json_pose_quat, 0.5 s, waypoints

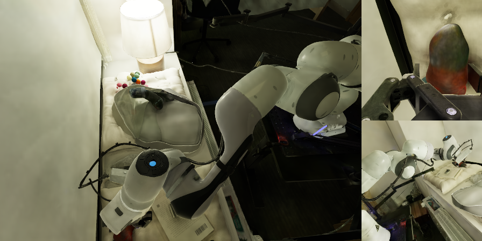R 817 396 85, 38 30 -87, -92 4 -39, 65. Camera 632 432 756, -3 -55 -84, -100 5 0
{"arm": {"position": [0.817, 0.396, 0.085], "rotation": [0.251, -0.690, 0.678, -0.032], "gripper": 0.065}}

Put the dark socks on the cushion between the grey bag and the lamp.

{"arm": {"position": [0.791, 0.293, 0.195], "rotation": [0.259, -0.588, 0.766, -0.031]}}
